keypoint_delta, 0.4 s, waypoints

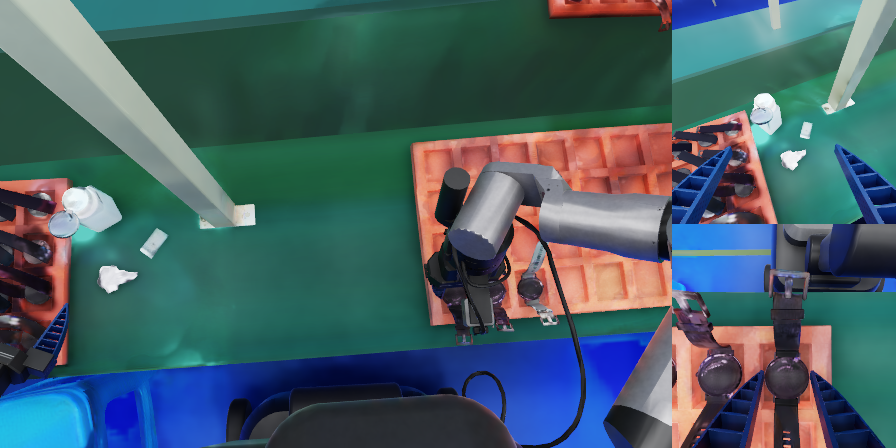R 207 1003 66, 2 94 -34, -100 0 -8, 45. L -426 801 37, 24 56 79, 95 2 -30, 102. Camera 1040, 0 98 18, 100 0 0

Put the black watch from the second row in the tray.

R499483500514501501484501499 L500500500504500499496500501
